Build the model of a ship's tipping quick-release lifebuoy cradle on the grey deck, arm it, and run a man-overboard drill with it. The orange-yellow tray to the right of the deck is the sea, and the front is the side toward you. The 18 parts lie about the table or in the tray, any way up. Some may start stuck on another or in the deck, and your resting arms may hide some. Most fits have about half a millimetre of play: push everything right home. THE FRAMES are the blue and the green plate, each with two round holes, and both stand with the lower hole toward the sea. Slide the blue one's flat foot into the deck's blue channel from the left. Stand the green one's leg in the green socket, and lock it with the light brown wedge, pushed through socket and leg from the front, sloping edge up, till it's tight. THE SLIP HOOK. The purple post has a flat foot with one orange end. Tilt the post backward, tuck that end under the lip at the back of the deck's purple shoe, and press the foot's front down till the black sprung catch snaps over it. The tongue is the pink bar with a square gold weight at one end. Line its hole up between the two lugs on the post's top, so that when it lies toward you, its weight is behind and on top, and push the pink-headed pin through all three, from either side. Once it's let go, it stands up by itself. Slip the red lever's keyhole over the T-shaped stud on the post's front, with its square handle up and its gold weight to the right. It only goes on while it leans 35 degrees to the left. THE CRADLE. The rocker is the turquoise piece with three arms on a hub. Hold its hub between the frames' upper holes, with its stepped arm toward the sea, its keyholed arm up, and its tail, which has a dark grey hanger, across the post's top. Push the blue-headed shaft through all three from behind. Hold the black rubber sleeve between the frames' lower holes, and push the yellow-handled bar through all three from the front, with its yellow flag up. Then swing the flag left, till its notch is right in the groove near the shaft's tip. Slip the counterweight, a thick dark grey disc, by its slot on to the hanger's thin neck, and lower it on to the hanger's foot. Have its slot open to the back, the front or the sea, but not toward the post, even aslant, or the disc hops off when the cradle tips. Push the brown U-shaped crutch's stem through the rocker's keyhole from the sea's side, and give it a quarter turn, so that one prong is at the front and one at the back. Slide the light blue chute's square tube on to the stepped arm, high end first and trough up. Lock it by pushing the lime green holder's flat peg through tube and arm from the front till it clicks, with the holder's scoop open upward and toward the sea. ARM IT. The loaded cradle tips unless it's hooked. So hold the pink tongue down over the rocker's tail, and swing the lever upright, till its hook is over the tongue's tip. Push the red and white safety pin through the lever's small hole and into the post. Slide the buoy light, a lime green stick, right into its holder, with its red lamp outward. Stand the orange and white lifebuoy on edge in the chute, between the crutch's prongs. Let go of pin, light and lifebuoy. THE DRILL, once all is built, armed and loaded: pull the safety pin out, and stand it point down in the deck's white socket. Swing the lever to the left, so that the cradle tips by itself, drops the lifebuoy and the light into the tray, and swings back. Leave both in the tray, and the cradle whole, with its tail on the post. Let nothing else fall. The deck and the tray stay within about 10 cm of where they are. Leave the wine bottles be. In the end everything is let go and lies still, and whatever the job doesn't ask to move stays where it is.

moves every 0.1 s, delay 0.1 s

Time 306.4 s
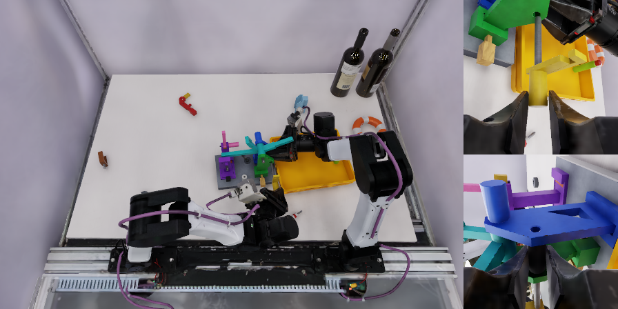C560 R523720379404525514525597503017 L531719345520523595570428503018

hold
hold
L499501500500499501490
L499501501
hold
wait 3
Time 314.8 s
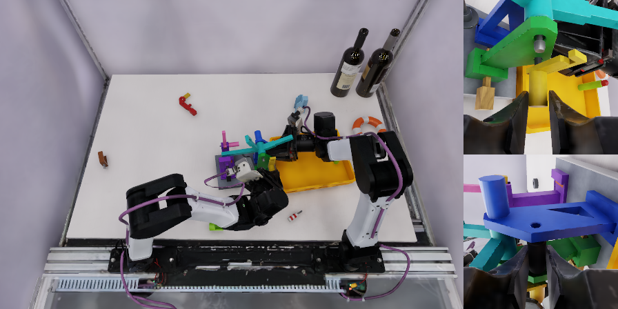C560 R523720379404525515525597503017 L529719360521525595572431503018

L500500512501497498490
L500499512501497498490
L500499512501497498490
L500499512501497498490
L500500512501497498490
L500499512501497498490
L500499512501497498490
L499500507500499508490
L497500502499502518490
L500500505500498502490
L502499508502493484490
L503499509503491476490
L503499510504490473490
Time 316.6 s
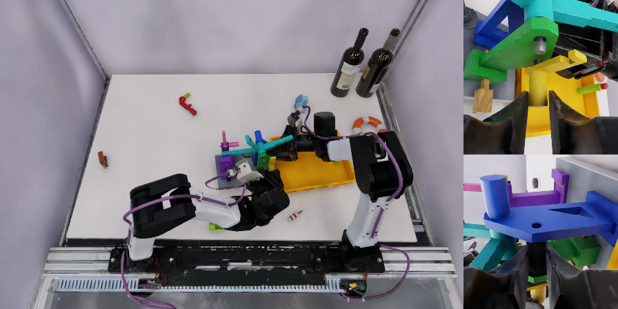C560 R523720379404525515525597504017 L529720361518524595575434502018

L496497516497498482490
L497496515496497474490
L498495513495498472490
L500498507498498492490
L499500504501499508490
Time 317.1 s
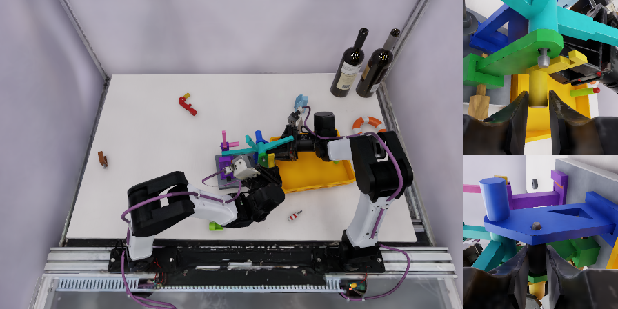C560 R523720379404525515526597503017 L529719363522523595563423504018

L499500504501499512490
L499500505501498510490
L499500505501498507490
L499500505501498505490
L499499504501498505490
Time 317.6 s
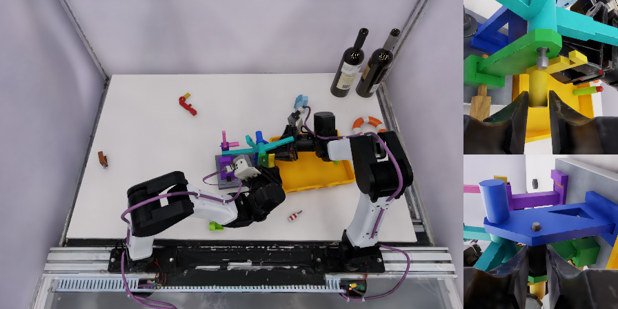C560 R523720379404525515526597503017 L529720363521524595568426503018

L499499505501497504490
L499499505501497504490
L499499504501497503490
L499499504501497502490
L499499504501497502490
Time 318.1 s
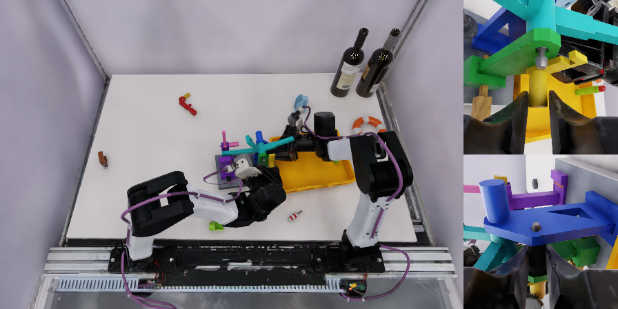C560 R523720379404525515526597503017 L529720363521525595570428503018

L499499505501497501490
L499499504
L499499504
L499499504
L500499502501499495490
L500500501501500490490
L499500502503499481490
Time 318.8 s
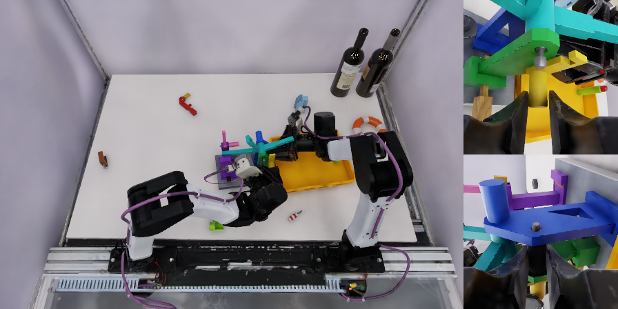C560 R523720379404525515526597503017 L529720363520525595570429504018

L499499503504498473490
L500499504504497468490
L500498504503497466490
L499498504503498466490
L499498504503498466490
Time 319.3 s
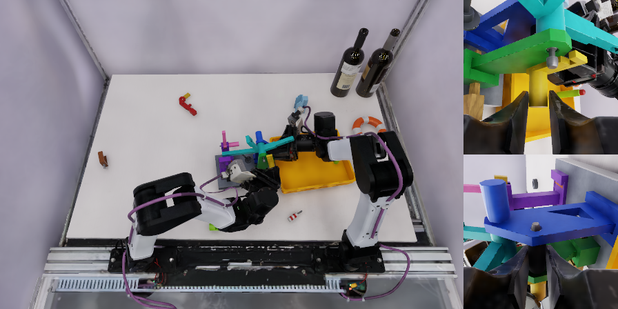C560 R523720379404525515526597503017 L530720363524514596548413501018

L499498503504499465490
L498498503504500466490
L498498502503501468490
L497498501503502471490
L497498501502502479490
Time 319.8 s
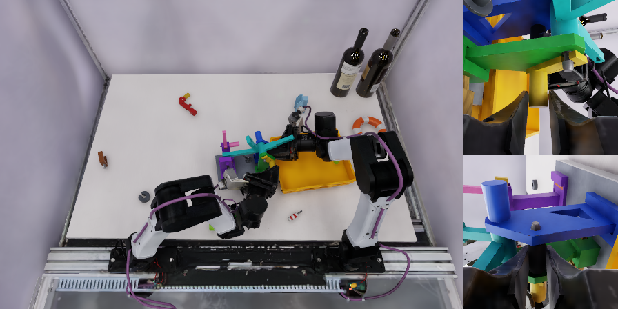C560 R523720380404525516526597504017 L532719364525501597516401497018

L497498501501502485490
L497499501500502491490
L497499501499502494490
L497499501499502495490
L497499501500502495490
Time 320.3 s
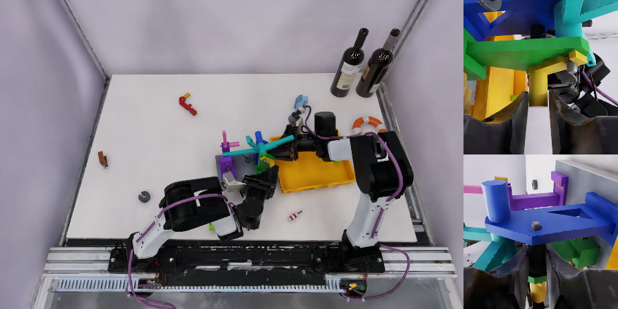C560 R523720380404525516526597504017 L532719364525497597507400496018

L497500501500502496490
L497500501500502497490
L498500501
L498500501
hold
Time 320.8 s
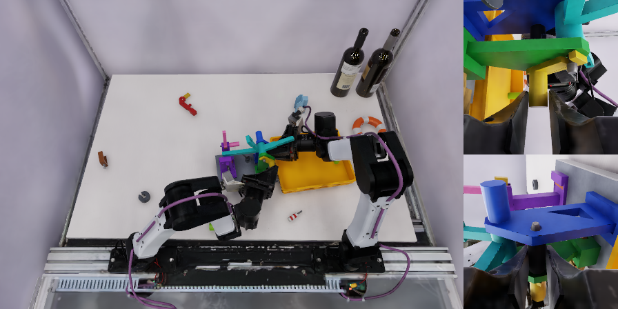C560 R523720380404525515525597503017 L532719363527497596504400495018

hold
hold
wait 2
R500501499500500500514 L499500501500499500528
R500501499500500500514 L499500501500499500528
R500500500500500500513 L499501501500499500526
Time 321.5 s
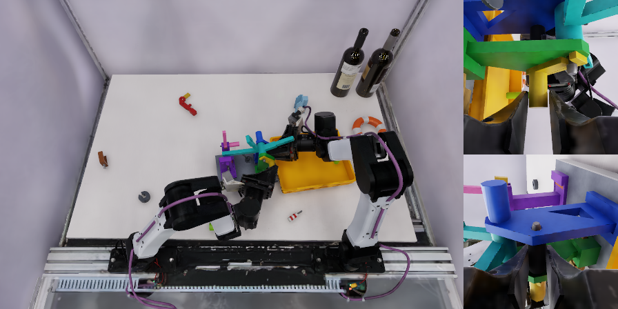C560 R523720378404524514525597502028 L530718366523496597500400496042

R500500504 L507505492500503504500
R499500504 L511506487499505505500
R499500504 L510505489499504505500
R499500504 L509505490500504505500
R499500504 L508505492500503504500
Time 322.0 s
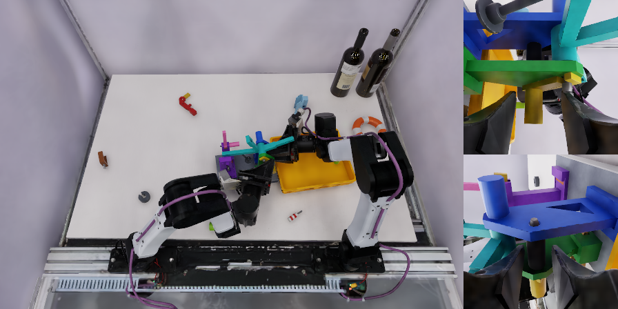C560 R524720378404524514525597501030 L530718366523496597500400496045

R499500504 L505503496500502504500
R499500504 L503503499500501503500
R499500504 L502502500
R499500504
R499500504
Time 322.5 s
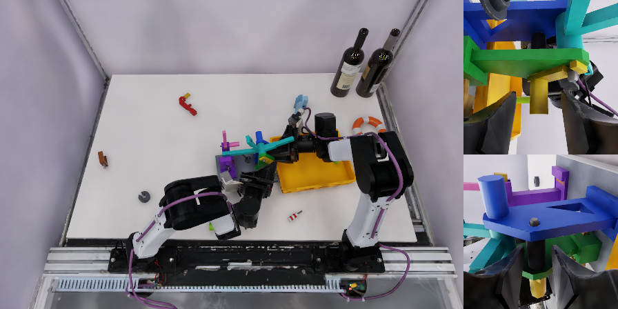C560 R524720378404524514525597501030 L530719365525497597503400496045

R499500504
R500500504
R500500504
R500500503
R500500503
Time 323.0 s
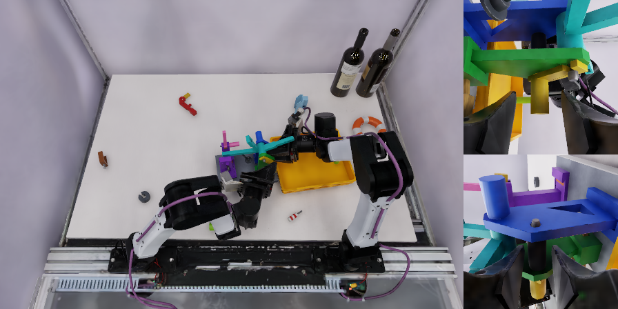C560 R523720379404524514525597502030 L530719365525497597504400496045

R501500503
R501500503
R501499502
R501499502
R501499502
R501499502
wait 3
R505500502 L500500500500500500508
R509501502 L500500500501500500508
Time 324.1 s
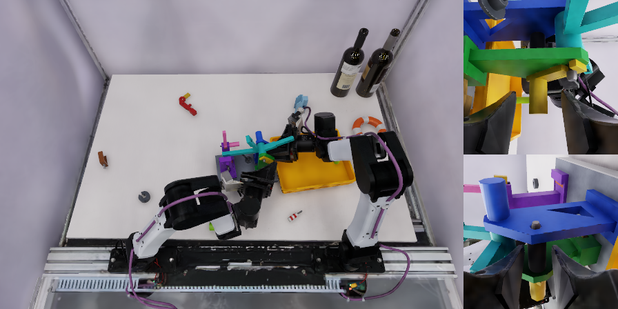C560 R523720379404525515525597503030 L531719365525497597503400496047

R513501502499499499500 L500500500501500500506
R517502501
R518501500497499499500 L500498500
R517501496497498500500 L500497500
R516500493496497501500 L500497500
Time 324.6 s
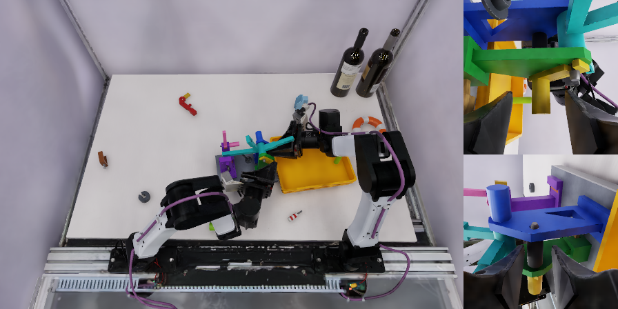C560 R528720383405527517528596505030 L531719365525496597504400495052

R516498493496497501500 L500498500
R518495493496497502500
R520494493496497502500
R524491492496497503500 L499499499
R526489492496497504500 L499499498
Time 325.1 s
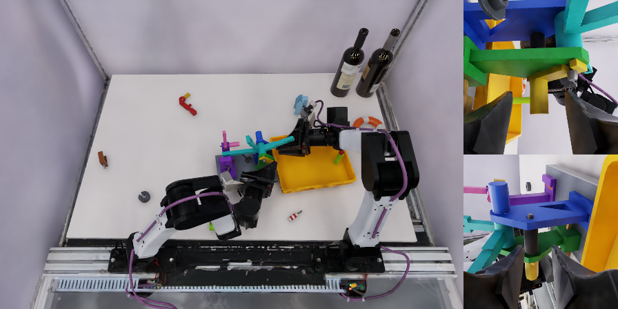C560 R534719384406528517530595505030 L531719365525496597503400495052

R529487491496497504500 L496500492
R530486490495497505500 L494500486
R530484489494497504500 L489501481
R529481487493498503500 L484503479499500502500
R527471485494500496500 L484503480498500504500
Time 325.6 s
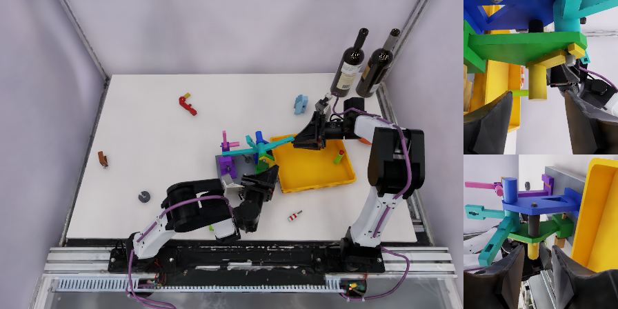C560 R548713388406530518532594508030 L531720360528496596504400495052

R527462483495503490500 L487499481498500506500
R526453483498510479500 L498497482497501510500
R527443483502515469500 L505502482495503515500
R531432484506525464500 L507509482494504521500
R536429488508534463500 L506514481494504524500
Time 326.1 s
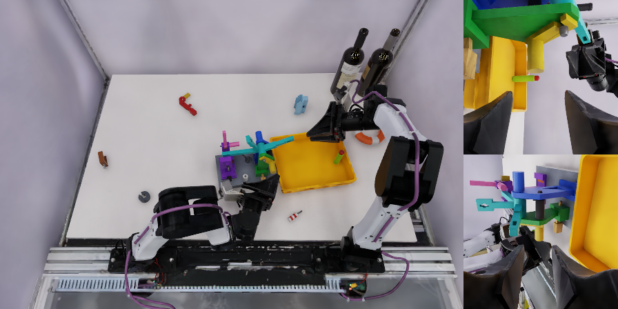C560 R559695386419550531555583511030 L532718352533501594513401497052

R536442488506540471500 L505514478493505526500
R536455490505542478500 L503513475493506527500
R525481498502536488500 L496511472493507531500
R515501506501528493500 L490510469493508533500
R500527514498517498500 L478510467493508537500
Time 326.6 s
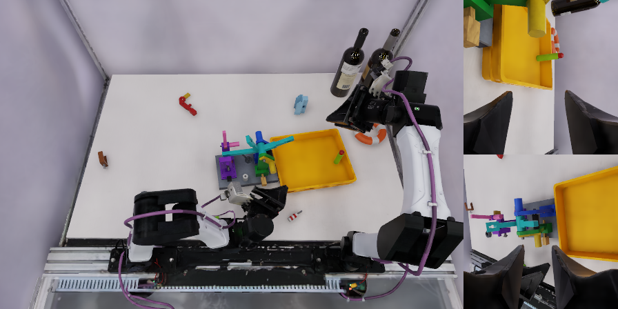C560 R571673382456560566578562495030 L534719342539517590540409500052

R488545518496509501500 L469509466493508540500
R488538516497505502500 L454507468493507542500
R493524513499504502500 L443505472494507544500
R499509511501504501500 L426504480495506547500
R500505507501503501500 L414503487495506551500
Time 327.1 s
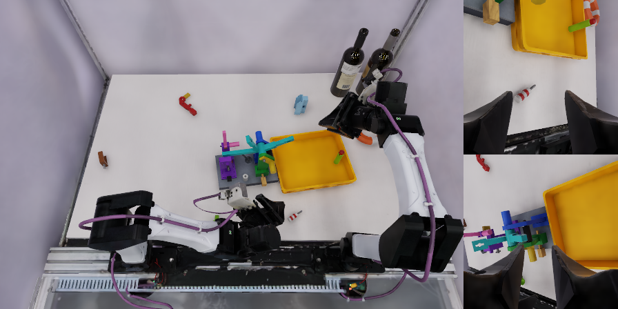C560 R568684385460563567577562489030 L524716329539540583573432499052

R500507503 L400503498494506556500
R499508501 L390502505492507560500
R499509500498502501500 L384504511488508562500
R499508500 L380506516484509563500
R499505500 L385508513477512560500
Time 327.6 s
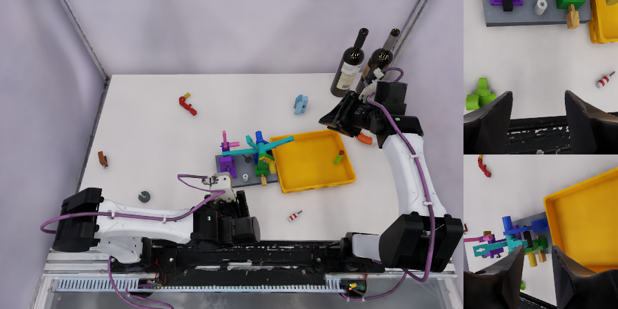C560 R568685386460562567577563487030 L491713331515565575598482496052

L389508508471514557500
L401509503464519549500
L410509499459522542500
L425511499458525529500
L438512499459528519500
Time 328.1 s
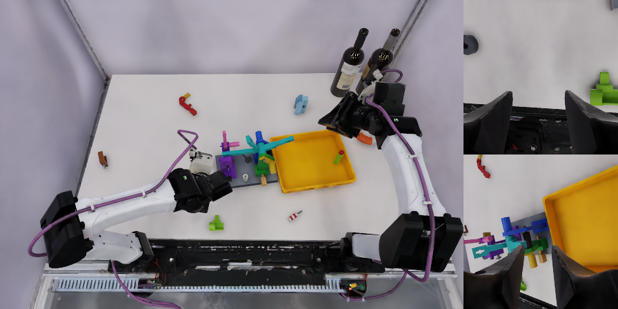C560 R568685386461562568577563487030 L457715337482588544594529480052

L449513502462530507500
L454515503465532500500
L458518506471534493500
L461520507476536488500
L463522508483537484500
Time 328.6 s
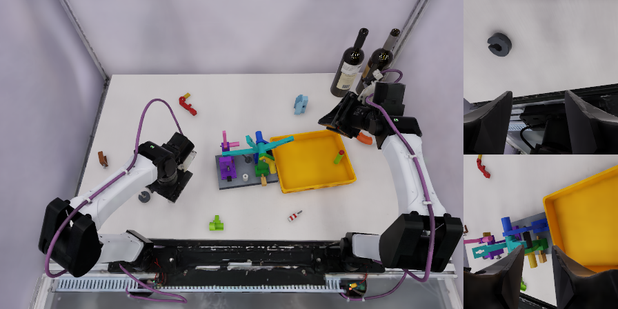C560 R568685386461562568577563487030 L438718344491599515584515448052

L464523508488537482500
L466524509496537481500
L468524510501536480500
L476525508505531483500
L484525506506527486500
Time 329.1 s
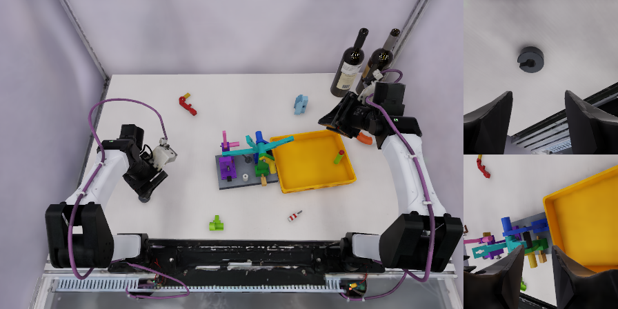C560 R568685386461562568577563487030 L422724351514598510564499424052

L498523500504519490500
L507521494500512494500
L510515492498505496500
L508512489497502496500
L507510488496500496500
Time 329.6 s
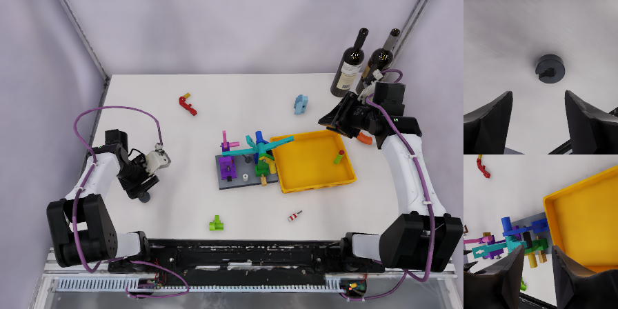C560 R568685386461562568577563487030 L420729354521597514552502415052

L507509487495500496500
L507509486495500496500
L507509486494500496500
L506508487495500497500
L504505490496499498500
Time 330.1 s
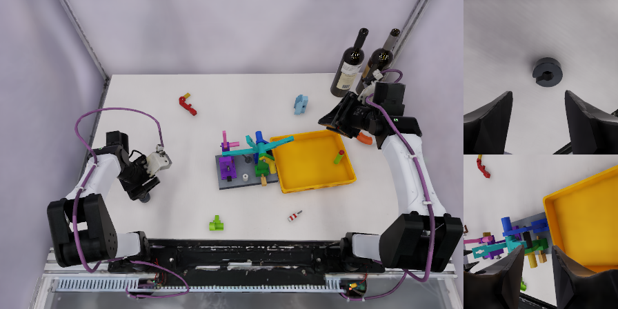C560 R568685386461562568577563487030 L421731353523597513551499414052

L503502493497499499500
L501500496
L501499497
L501499498
hold
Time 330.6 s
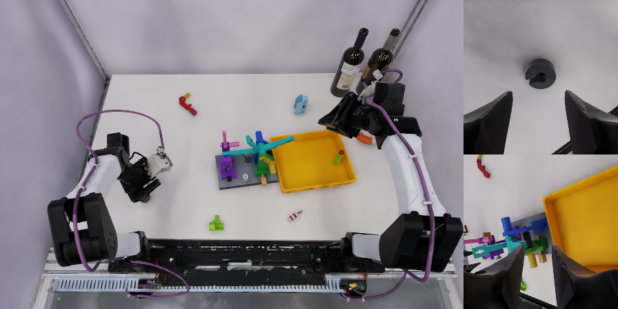C560 R568685386461562568577563487030 L422731351524597511551497414052

hold
hold
hold
L499499502
L499499502
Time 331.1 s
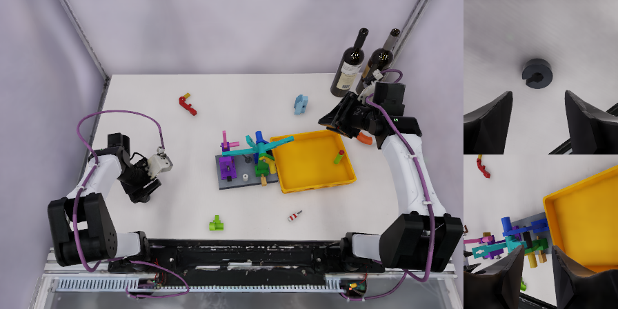C560 R568685386461562568577563487030 L422731351524597510552496415052

L499499502
L499499502
L499502501500498500500
L500505500500495500500
L499512501500490500500
L499519502501485501500
L498526501501487501500
L497528502501490502500
L495522504502494502500
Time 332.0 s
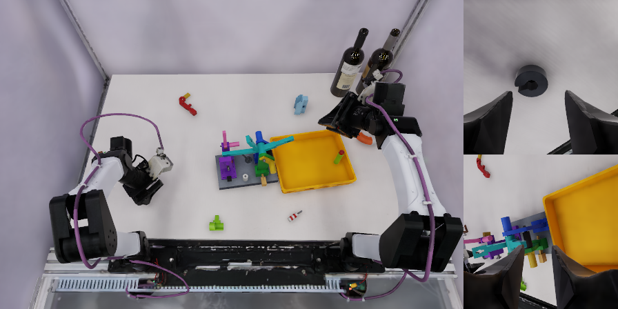C560 R568685386461562567577563486030 L423737349524596510562493422052

L494516506503496503500
L496513502502498502500
L496510500
L496505501
L496504501
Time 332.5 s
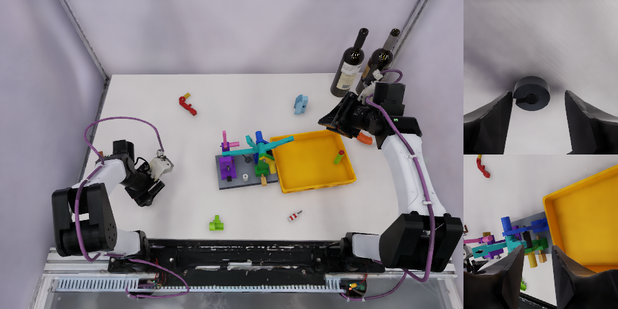C560 R568685386461562567577563486030 L422740351523596512564495423052

L496504500
L496504499
L496503499
L496502500
L497500501
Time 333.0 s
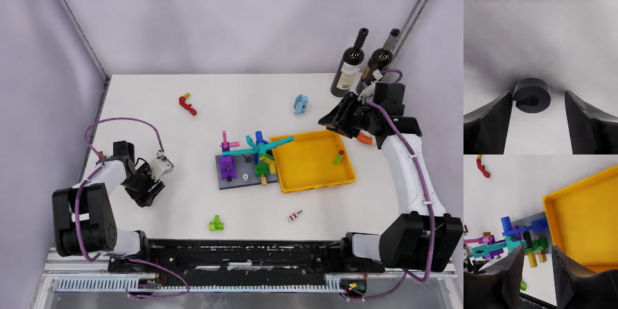C560 R568685386461562567577563486030 L422741350523597513564495423052

L498500500
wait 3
L498499501
L496499502
L496499502
L497499502
